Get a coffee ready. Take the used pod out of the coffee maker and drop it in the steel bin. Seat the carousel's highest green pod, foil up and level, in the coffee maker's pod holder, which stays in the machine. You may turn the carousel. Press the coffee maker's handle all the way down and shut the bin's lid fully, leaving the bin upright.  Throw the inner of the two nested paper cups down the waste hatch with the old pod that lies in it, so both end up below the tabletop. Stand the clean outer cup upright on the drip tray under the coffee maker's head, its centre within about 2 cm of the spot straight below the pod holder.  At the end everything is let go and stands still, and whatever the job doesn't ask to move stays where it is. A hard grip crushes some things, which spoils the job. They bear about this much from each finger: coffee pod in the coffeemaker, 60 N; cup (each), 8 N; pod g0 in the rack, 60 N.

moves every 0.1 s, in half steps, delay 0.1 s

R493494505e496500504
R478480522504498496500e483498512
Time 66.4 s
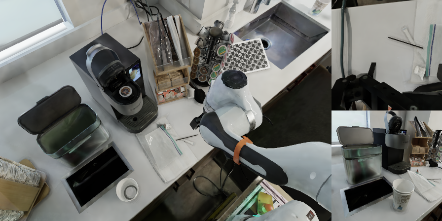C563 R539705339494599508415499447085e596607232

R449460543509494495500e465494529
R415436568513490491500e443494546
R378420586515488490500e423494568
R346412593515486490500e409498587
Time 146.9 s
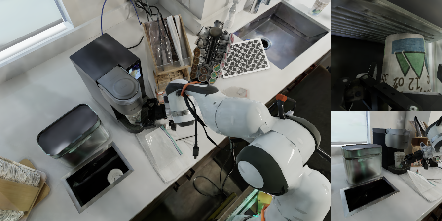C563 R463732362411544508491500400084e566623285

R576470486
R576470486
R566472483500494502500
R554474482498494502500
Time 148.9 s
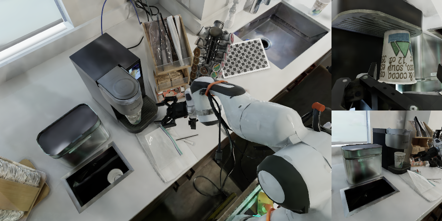C563 R484724359410543507492500400084e575615275

hold
hold
hold
hold
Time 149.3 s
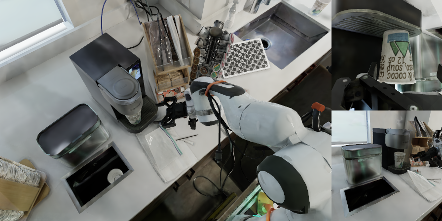C563 R484724359410543506493499400084e575615275

hold
hold
hold
hold
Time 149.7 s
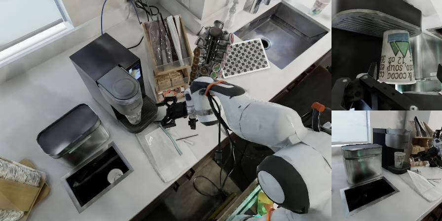C563 R484724359410543506493499400084e575615275

hold
hold
hold
hold
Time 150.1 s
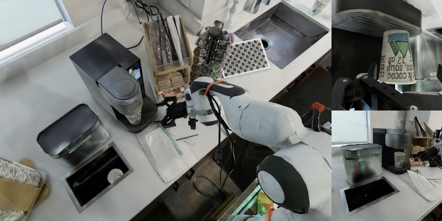C563 R484724359410543506493499400084e575615275

hold
hold
hold
hold
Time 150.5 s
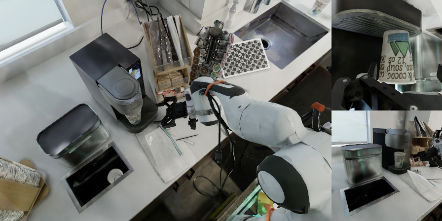C563 R484724359410543506493499400084e575615275

done
